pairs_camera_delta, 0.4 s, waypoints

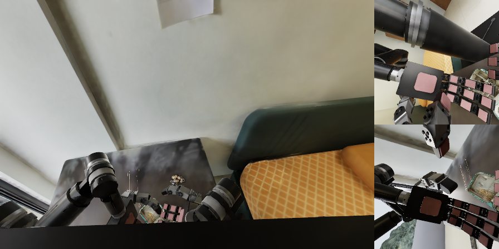R -107 318 688, -28 -44 85, -62 76 19, 117, tips -37 84 167, 71 208 224, 67 235 199, 65 257 170. L -118 390 652, 55 -1 84, -16 -98 9, 117, tips -34 -91 164, 56 -219 212, 51 -241 184, 49 -259 151. Base. Camera 924, 1 -69 -73

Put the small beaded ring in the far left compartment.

R: position x=+7 y=-8 z=-5 rotation rx=-0.1 ry=+0.1 rz=-0.1 thumb thumb_x=+0 thumb_y=+0 thumb_z=+0 index index_x=+0 index_y=+0 index_z=+0 middle middle_x=+1 middle_y=+0 middle_z=+0 ring ring_x=+1 ring_y=+0 ring_z=+0 | L: position x=-6 y=-3 z=-9 rotation rx=-0.2 ry=+0.0 rz=+0.1 grip=+1 thumb thumb_x=+1 thumb_y=+0 thumb_z=+1 index index_x=+0 index_y=+1 index_z=+0 middle middle_x=+0 middle_y=+0 middle_z=+0 ring ring_x=+0 ring_y=+0 ring_z=+0 | base forward=+0 left=+0 turn_left=+0.0
